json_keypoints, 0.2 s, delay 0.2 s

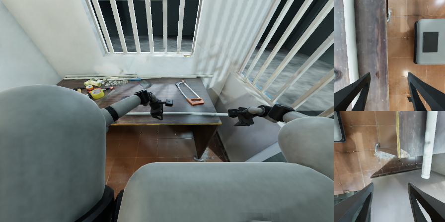R 491 -382 89, 26 19 -95, 96 -7 26, 56. L 535 95 93, 0 -35 -94, -100 2 0, 60. Base. Camera 63 58 622, 70 0 -72, 0 -100 0
{"right": {"points": [459.1, -404.3, 202.5, 454.4, -379.1, 79.3, 527.3, -384.2, 98.7]}, "left": {"points": [535.3, 137.2, 205.6, 494.8, 95.8, 93.1, 574.8, 94.6, 93.2]}, "base": [0.0, 0.0, 0.000]}

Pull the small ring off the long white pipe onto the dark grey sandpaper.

{"right": {"points": [458.9, -404.2, 202.4, 454.6, -379.0, 79.3, 527.2, -384.2, 98.8]}, "left": {"points": [535.2, 137.3, 205.5, 494.5, 95.8, 93.1, 574.7, 94.6, 93.1]}, "base": [17.7, -8.2, 0.004]}
